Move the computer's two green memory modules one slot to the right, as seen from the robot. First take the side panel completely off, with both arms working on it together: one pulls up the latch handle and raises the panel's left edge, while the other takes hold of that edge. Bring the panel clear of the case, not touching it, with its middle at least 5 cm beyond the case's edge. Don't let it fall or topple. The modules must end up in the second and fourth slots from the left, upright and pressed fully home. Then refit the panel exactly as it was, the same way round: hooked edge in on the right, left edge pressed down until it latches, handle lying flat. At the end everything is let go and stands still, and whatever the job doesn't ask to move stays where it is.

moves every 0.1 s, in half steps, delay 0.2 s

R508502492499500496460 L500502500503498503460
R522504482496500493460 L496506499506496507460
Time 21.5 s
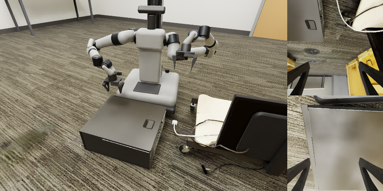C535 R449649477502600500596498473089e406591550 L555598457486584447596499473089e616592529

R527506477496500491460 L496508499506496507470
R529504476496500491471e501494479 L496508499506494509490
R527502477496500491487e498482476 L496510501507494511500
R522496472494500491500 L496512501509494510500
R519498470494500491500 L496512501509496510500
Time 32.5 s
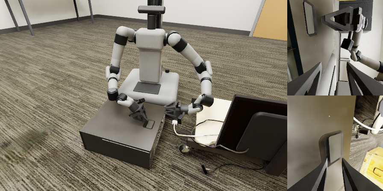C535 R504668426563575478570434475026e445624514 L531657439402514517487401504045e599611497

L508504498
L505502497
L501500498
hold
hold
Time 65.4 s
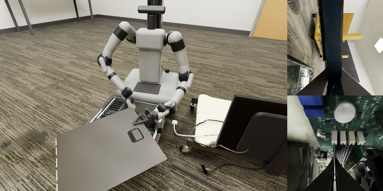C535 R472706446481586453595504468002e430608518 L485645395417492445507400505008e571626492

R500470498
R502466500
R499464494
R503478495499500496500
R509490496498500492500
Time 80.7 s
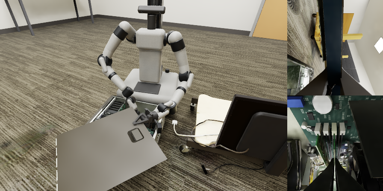C535 R477704443485588455595499468002e430608517 L485645395417492445507400505008e571626492

R499508502
R500508502
R500510502
R499508502
R499506502
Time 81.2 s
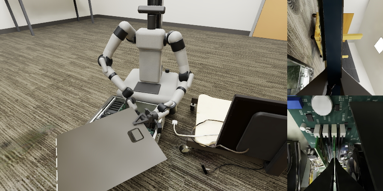C535 R477705443485588455595499468001e431608516 L485645395417492445507400505008e571626492

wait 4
R502502501
R502504500
R500508500
R498510500
R500500500
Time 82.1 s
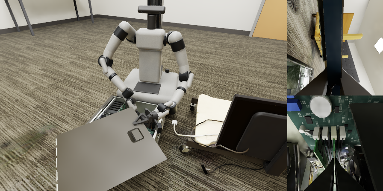C535 R477706443485588455595499467001e431609516 L485645395417492445507400505008e571626492

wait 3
R500500498493500498514
R500498498486498495510
R502488501490498494507
R495476503
R502472501
R502472500
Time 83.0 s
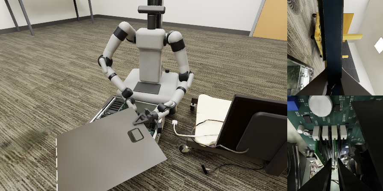C535 R477705443488587452595495468010e430609518 L485645395417492445507400505008e571626492

R497468495
R497466497
R497466497
R496468499501500504500
R496468499
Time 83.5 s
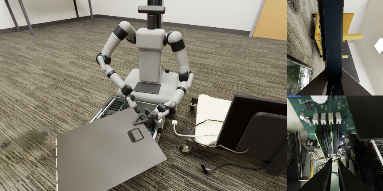C535 R477698442488586451595494468010e428605518 L485645395417492445507400505008e571626492

R498466499
R497466497
R495468497501500504500
R496468499
R500474498
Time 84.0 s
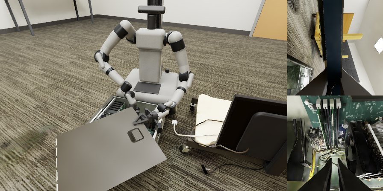C535 R476691441487586451594496467010e425601518 L485645395417492445507400505008e571626492

R498476500
R496472501
R497466497501498504500
R495466495
R497466497
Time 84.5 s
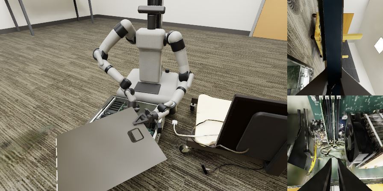C535 R476685441486586452594497467010e423597518 L485645395417492445507400505008e571626492

R497466497e491488504
R495472497
R496472499500500502500
R495472505504500501500
R497464503
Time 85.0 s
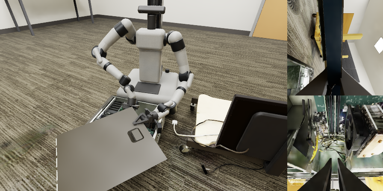C535 R475678441485586452595499468010e422593518 L485645395417492445507400505008e571626492

R494462500502500500500
R494462501
R494464501502500501500
R496464501
R496470499
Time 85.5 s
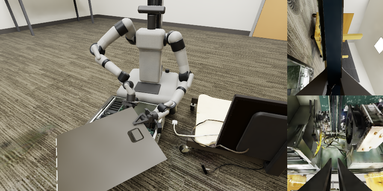C535 R474672442485588455595500468010e419589519 L485645395417492445507400505008e571626492

R496470501502500500500 L503500505502504500493
R495468505 L507500511502506500493
R494462501502500500500 L514502513500506498493
R495462503504500499500 L514502515500508498493
R495464503 L514502515500506498493
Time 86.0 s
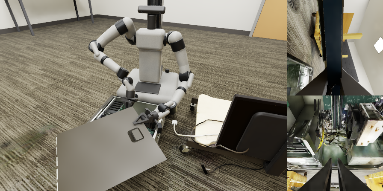C535 R474666444486589457595500468010e418585520 L486645396416492446507400504008e572626492

R497462503502500500500 L514500515500506500493
R495464505 L515498513498506500493
R495466503502500500500 L515498511499506502493
R491470506504500499540 L515498513500506502493
R490470511504500499540e489486515 L517498512500506500493
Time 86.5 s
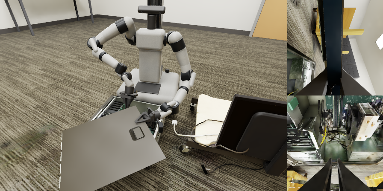C535 R473658445487591460595500468010e416579522 L488646400413493451505400504008e575625492

R488468511502500500528e490484517 L520500514500506500493
R489470513504500499509 L520500514500508500493
R488474517 L520500514500508502493
R489470513504500499500 L518498514500506502493
R489470507 L518498508500504502493
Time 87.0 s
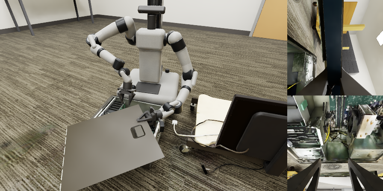C535 R470652448488592464595500468050e414575525 L490647404410494457505400503009e578624493

R486478510504500499500 L519498510500504502493
R484484518506500499500 L519498512500506502493
R480484519506500499500 L520500514500506502493
R480482517506500499500 L520500514500506502493
R482482517507498496500 L519498512500506502493
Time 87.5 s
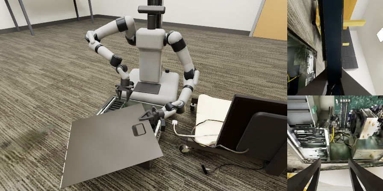C535 R467648452488594468594501467050e412570528 L493647407408494462505400503009e581622493

R482480517505498497500 L519498512500506500493
R483482516504500499500 L519500512500506500493
R483486516506500499500 L519500510
R484490518505500497500 L519498510500504502493
R480490517505500497500 L519498510500506502493
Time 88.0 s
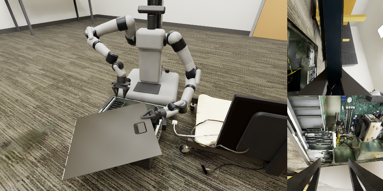C535 R462646457490596474595501467050e411565533 L495648411405495468504400503009e583621493

R476490520506500499500 L519500512500506502493
R480488517503500497500 L519504510502504500493
R478490518503500497500 L522504507502504500493
R480490519505498497500 L521502509502504500493
R483490516506498499500 L519500510500504502493
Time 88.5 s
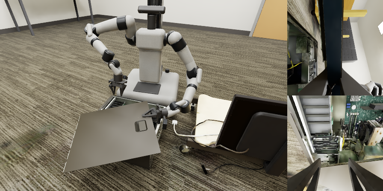C535 R456645462492598480594501467050e410562537 L497648414404495473504400502009e585620494

R481490513504500499500 L518498506500504502493
R479490515504500499500 L518498508500504502493
R478490518505500497500 L519500510502506501493
R480490517505502497500 L522504507502504500493
R475492516506502499500 L522502507502504500493
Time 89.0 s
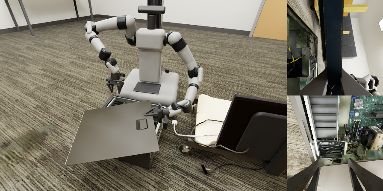C535 R453644468495599485595500469050e410558541 L499648417402495479505400502009e587619494

R473492517506500499500 L522500507502504500493
R473492517506500499500 L522500507502504501493
R477492514 L520498505500504502493e505500505
R479492514504502499500 L519500503
R478492518505502497500 L520502505502502501493
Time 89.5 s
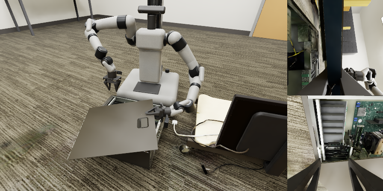C535 R448643473497600491595501469050e410556545 L502649421401496485503400502009e589617494

R476492518505502497500 L516504515505504503493
R473490517504502499500 L518504514504504501493
R475490516504500499500 L521506511502504501493
R475490516506500499500 L519506512502504501493
R473492517506502499500 L520502514505506503492
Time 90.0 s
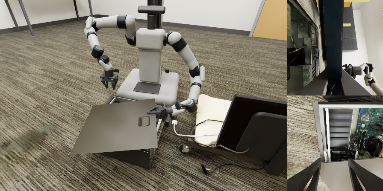C535 R443643478498600496595500469050e410553548 L504649423401497489503400502009e589617494

R479492514504502499500 L520502507
R487494505 L525504510502504501492
R495494497 L529504516502508501493
R499494496 L530504521504510501493
R499494496 L530504521504508499493
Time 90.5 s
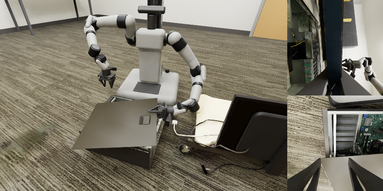C535 R438642482499600500595501469050e410552551 L506649427400497496503400502009e591616494

R499494496 L525504510
R499494496 L521502509504504501493
R497496497 L520498514505506503493
L521498517505506503493
L523502511503504503493
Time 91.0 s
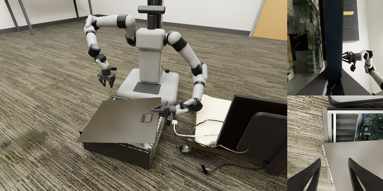C535 R438641482499600500595501469050e410551551 L510650432400499504501400501009e592614494

L521502511502504501493
L519500510505502503492
L518500506
L516500506505502503492
L515500511
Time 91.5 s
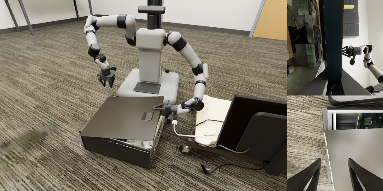C535 R438641482499600500595501469050e410551551 L513651436400499510501400501009e593613494

L516500508504502501492
L516502508
L515502509505502503493
L515502509505502503492
L515502509
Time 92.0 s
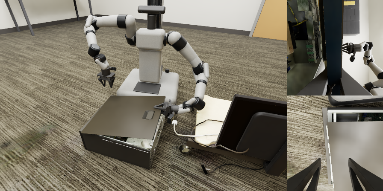C535 R438641482499600500595501468050e410551551 L515651438401499514501400501009e594611493

L514504507507500502493e510484498
L515504511507502502492e509482496
L515504509
L517504504502498501492
L517502504502500501492
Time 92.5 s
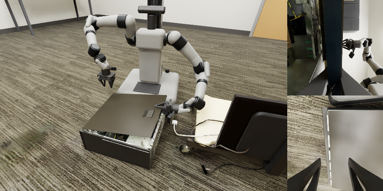C535 R438641482499600500595501468050e410551551 L516651441402499518501400500009e595609493

L512500505
L507498502
L507500502505498503492
L507500502507498502492
L507500502507498502492
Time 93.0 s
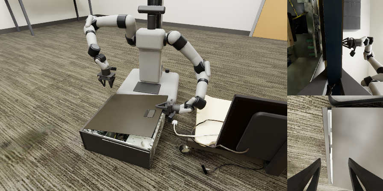C535 R438641482499600500595501468050e410551551 L517651441402500519500400501009e596608493

L507502502505496503492
L507504502505496503492
L507506502
L502506501
hold
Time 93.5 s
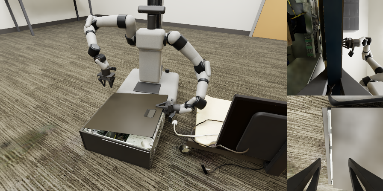C535 R438641482499600500595501468050e410551551 L518651441402498518502400499009e596608493

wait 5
L498506500500500498492
L498514499
L498520499499500496492
L498524499
L498520499497500495492
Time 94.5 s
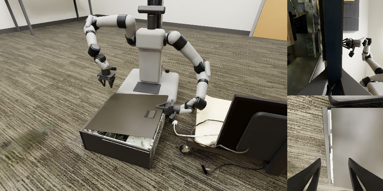C535 R438641482499600500595501468050e410551551 L518653441402498518501400498009e596609493

L497520497
L497522497497500495492
L497526497496500493492
L495522497496500491493
L495520495493500489493
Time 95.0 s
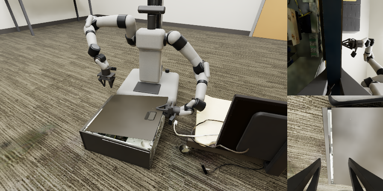C535 R438641482499600500595501468050e410551551 L518656441402499518500400497008e595610493

L499518496495500489493
L503518495495500487493
L503518495495500487494
L503518495495500487494
L503520495495500487494
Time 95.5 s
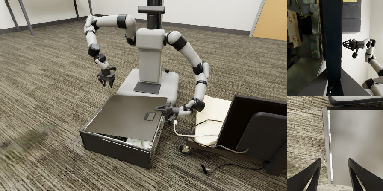C535 R438641482499600500595501468050e410551551 L517657441401500517499400498007e594611493

L503522495493500487494
L500522500493500487494
L497522503491502488494
L496524507493502489494
L496526509495502489494
